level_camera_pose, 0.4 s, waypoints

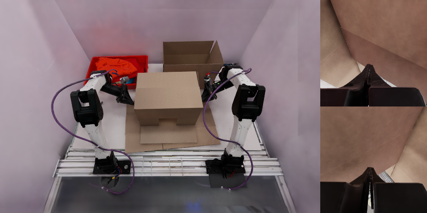R 223 730 471, -83 55 -12, 55 83 1, 0. L -186 738 468, 81 58 -4, 58 -81 -3, 0. Camera 855, -2 86 51, 100 2 0
R556683368417555488555583501000 L453685367581558496558419497000

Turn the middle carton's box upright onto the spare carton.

L455682366583555493555417502000
